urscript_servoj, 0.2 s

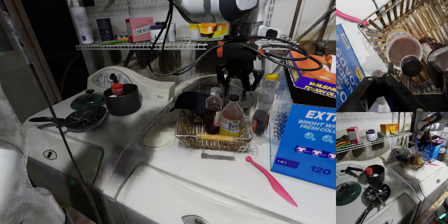R joints -29 9 0 -106 1 116 -13, 527 -294 194, 0 0 -100, 26 97 0, 51. Camera -17 -358 452, 74 44 -51, 47 -88 -7
servoj([-0.5070, 0.1530, -0.0049, -1.8578, 0.0090, 2.0314, -0.2351])
rq_move(101)

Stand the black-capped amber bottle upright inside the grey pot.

servoj([-0.5059, 0.1557, -0.0040, -1.8744, 0.0091, 2.0517, -0.2344])
rq_move(100)
